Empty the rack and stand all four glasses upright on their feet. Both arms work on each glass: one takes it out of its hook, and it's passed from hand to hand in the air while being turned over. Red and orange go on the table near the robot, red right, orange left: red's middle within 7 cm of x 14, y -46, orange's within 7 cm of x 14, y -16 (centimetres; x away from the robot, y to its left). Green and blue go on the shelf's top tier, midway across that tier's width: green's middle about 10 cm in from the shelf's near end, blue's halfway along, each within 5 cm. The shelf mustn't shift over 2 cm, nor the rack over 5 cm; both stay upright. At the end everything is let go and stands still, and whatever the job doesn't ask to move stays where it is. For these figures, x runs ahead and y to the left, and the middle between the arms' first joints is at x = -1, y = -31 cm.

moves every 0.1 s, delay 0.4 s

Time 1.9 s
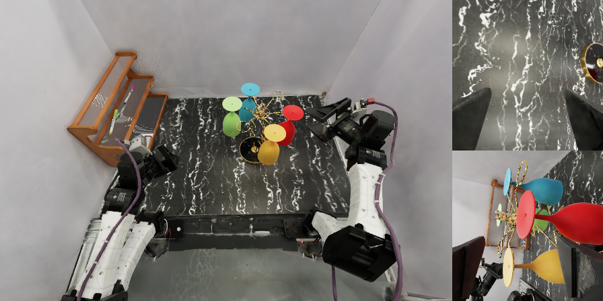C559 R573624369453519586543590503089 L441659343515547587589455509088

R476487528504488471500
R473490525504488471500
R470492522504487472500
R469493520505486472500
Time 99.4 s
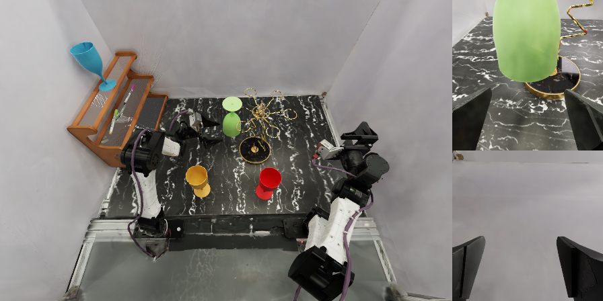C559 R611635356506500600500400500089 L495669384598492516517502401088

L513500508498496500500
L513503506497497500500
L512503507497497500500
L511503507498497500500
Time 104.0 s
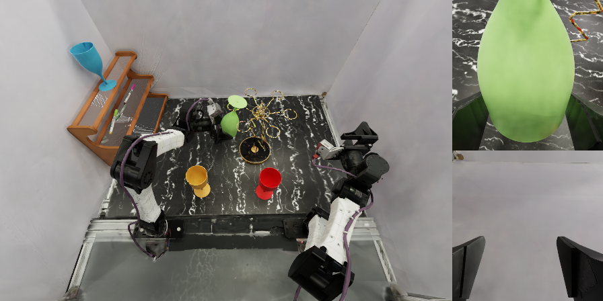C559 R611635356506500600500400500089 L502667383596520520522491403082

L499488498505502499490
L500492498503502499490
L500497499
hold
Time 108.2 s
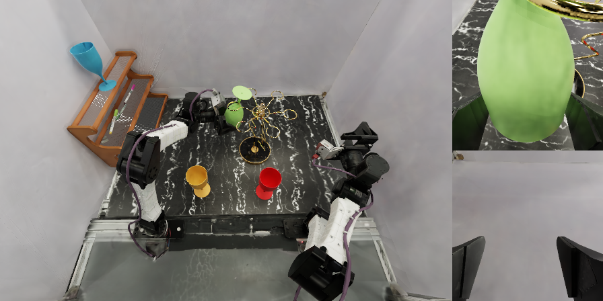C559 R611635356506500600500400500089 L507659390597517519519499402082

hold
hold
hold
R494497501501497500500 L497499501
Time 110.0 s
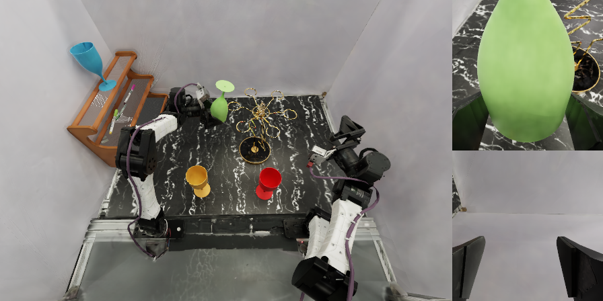C559 R588626357464498593498400498089 L488662400596518522525485404082

R471488496497484503500 L497480457478502494490
R470487496496483503500 L497477455477502494490
R470487495495483503500 L498473454476502494490
R473489496495485503500 L499477458479502495490
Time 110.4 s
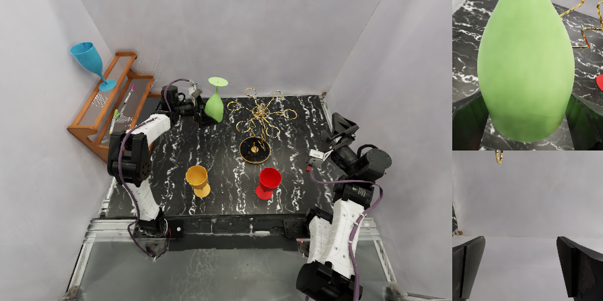C559 R579623355450498587497400496089 L486654390597516519523469408082

R471488494495484503500 L501474455477502495490
R471489494495483503500 L503473454476502495490
R474490495495485503500 L504479457477502495490
R474490494495484503500 L508477455477502496490
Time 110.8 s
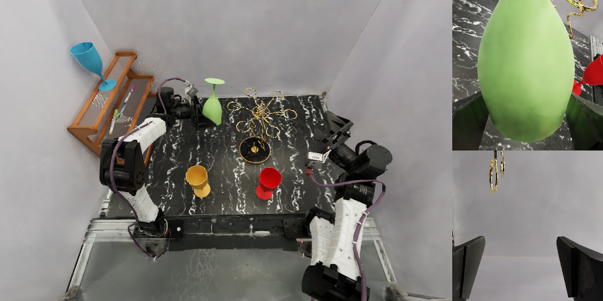C559 R571619354438498579497400495089 L485647381597515517522453415082

R473490493495484503500 L512476453476502496490
R475489493495485502500 L512478456477502496490
R474488492495484502500 L516477453477503497490
R475488491495484502500 L518477453476502497490
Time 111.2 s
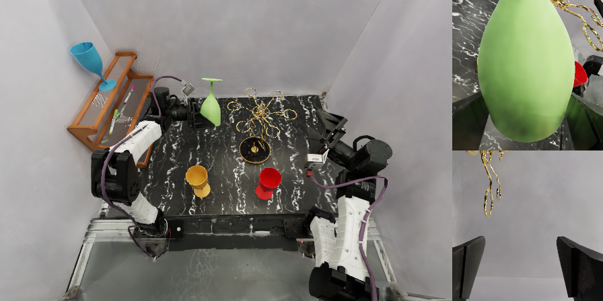C559 R565617353428499570497400495089 L485640373598513517521438424082

R476490491495485502500 L518480456477502498490
R476490491495485502500 L520481455476501498490
R477489491494485502500 L520482456476500498490
R477489491494484502500 L521484457476500498490
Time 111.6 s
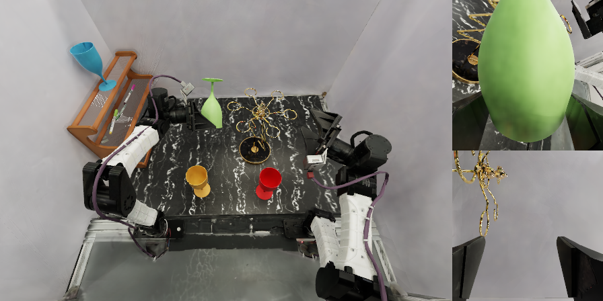C559 R559614351420499561498400495089 L488633363598512513518427434082

R477489491494484502460 L522483457477500498490
R477490490494484502460 L522482458478500498490
R477489489494484501467 L522482459479499498490
R476486488496484501494 L521481459480499498490
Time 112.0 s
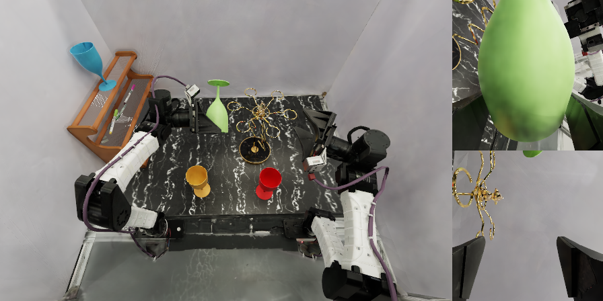C559 R552611349412499548498400495083 L495626350599511508513414451082

R475486488496484501500 L521481459481499497490
R475489489495484501500 L520481461482498497490
R474489490495485501500 L520481462482498496490
R474487491496486500500 L518479463483498496490
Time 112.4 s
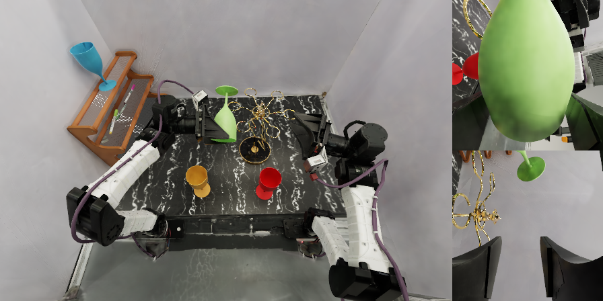C559 R547609346407500537499400496045 L501620339599510504511407465082

R474488491496488500500 L517480467484497496490
R480490493497491500500 L512484476487497496490
R483494495496494500500 L509487481489497497490
R485496497496495500500 L507489484491497497490
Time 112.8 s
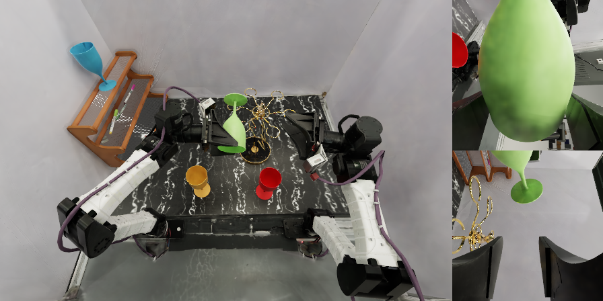C559 R539607344403500523499400497045 L508614326600508501508402481082

R485495498496496500500 L507490484492497497490
R487494500497498500500 L506489483494498497490
R490494502497500500500 L504490486495498497490
R491494502 L503492489496498497490
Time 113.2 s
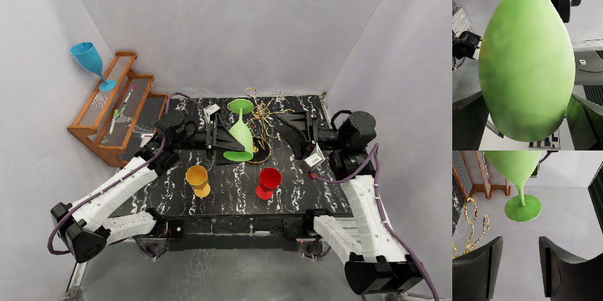C559 R533606341401500513500400497045 L511610319600505500505400492082

R492494503497500500500 L503493490497498497490
R492495503497500500500 L502493490497498497490
R493495503497500500500 L502493489498498497490
R493495502 L502493490498498497490
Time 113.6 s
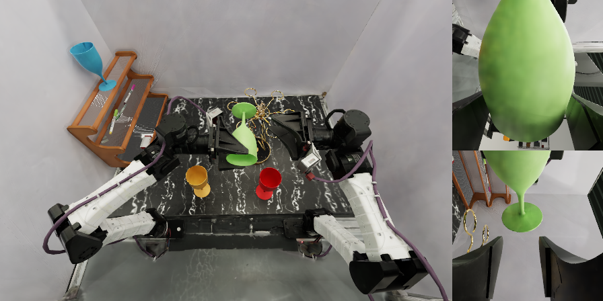C559 R530605340400500510500400497045 L513607315600504500504400498082

R495494502 L501495492
R497494502 L500497495
R498494502 L500498496
R498494502 L499498496
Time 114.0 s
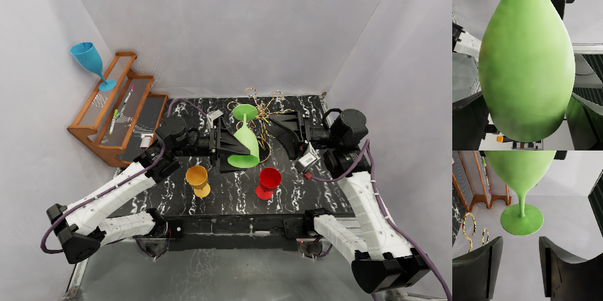C559 R528605340400500508500400498045 L514605313600503501503400502082

R498494502 L499498496
R498495502 L499498495
R499499501497500500500 L499498496
R499502501496500499500 L500498497
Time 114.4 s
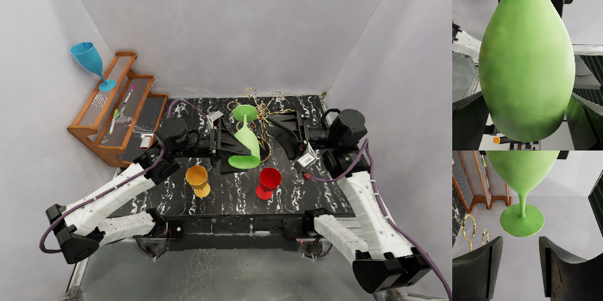C559 R528605340400500509500400498045 L514605313600502502502400503082

R500503500497500499500
hold
hold
hold
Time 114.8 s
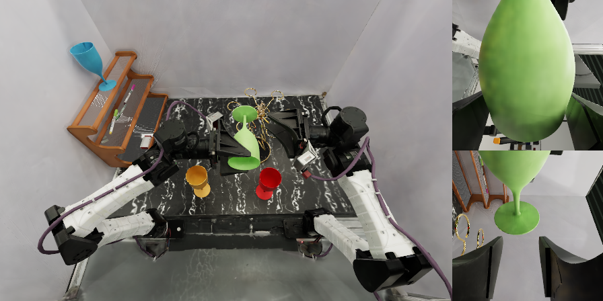C559 R528603341400500509500400498045 L514605312600501502501400502082

hold
hold
hold
R494499502501499500484
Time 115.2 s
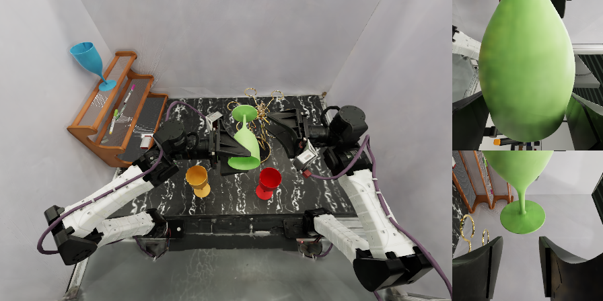C559 R528604341400501509499400502045 L514605312600501502500400501082

R488499504501498501484
R475499508500498501488
R467499512501498501500
R466497513
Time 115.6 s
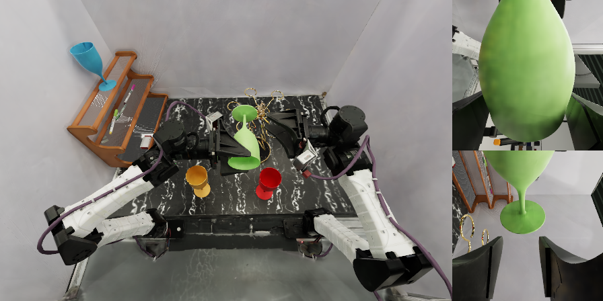C559 R527604341400501509499400501041 L514605312600501502500400501082

R470494512502503501500
R478492509503504501500
R482490507504504502500
R486490506504504502500
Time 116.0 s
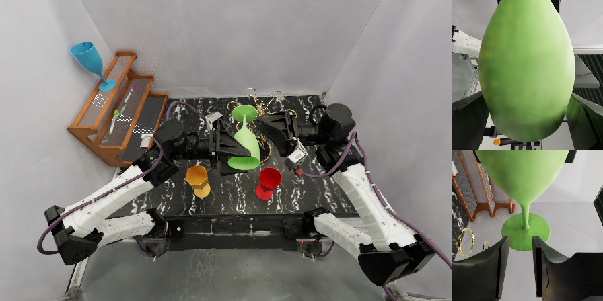C559 R518606342400502503498400503029 L514605312600501502500400501082

R488490505504503502500
R493490505504503502500
R497490504504502502500
R500490503504502503472
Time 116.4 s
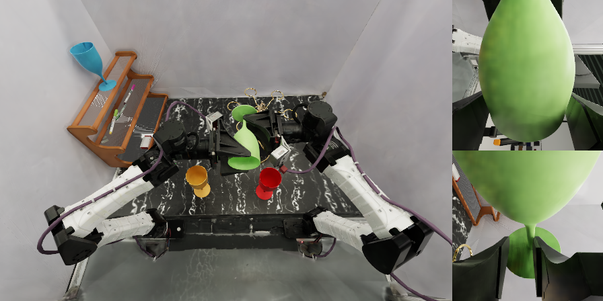C559 R510607344400503504497400505029 L514605312600501502501400501082

R500489501504501503472
R500492501503501502482
R500494501502500502492 L500497501
R500494500502500502492 L500498501
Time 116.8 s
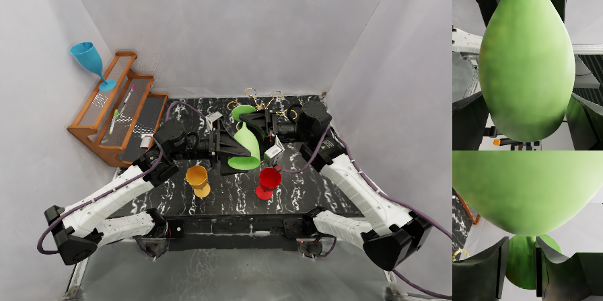C559 R509607345400503506498400504014 L514605312600501502501400503082

R500494500502500502492 L500498501
R500495500 L500498501
R500496500
R500497500
hold
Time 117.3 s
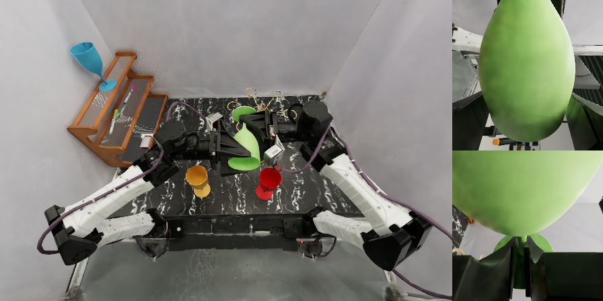C559 R509606345400502506498400503009 L514605312600501502501400502082

L500501501500500501514
L500501500499500501507
L500501500499501501506
R500503500
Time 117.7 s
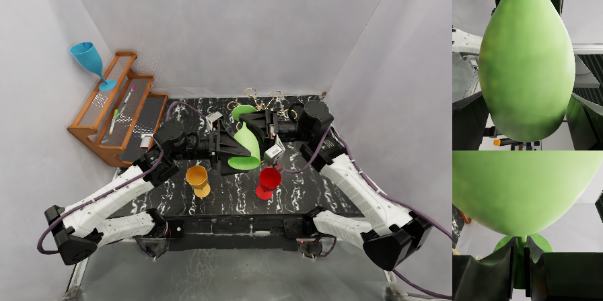C559 R508605345400501506500400501009 L514604312600500502500400501082

R500505500
R500505500
R500505500 L496501499
R500505500 L491501499
